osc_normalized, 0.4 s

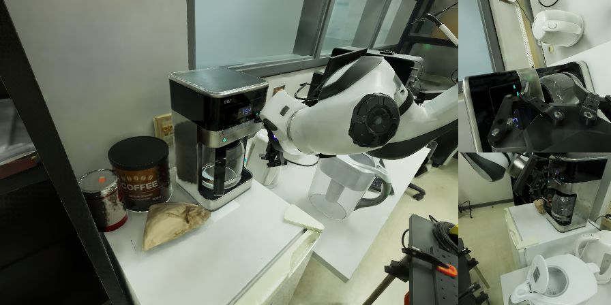R 658 36 353, 67 -49 -55, -45 33 -83, 88. Camera 436 523 645, 46 -70 -55, -81 -59 8

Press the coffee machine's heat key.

[-0.092, -0.005, -0.003, 0.000, 0.000, 0.000, -0.99]
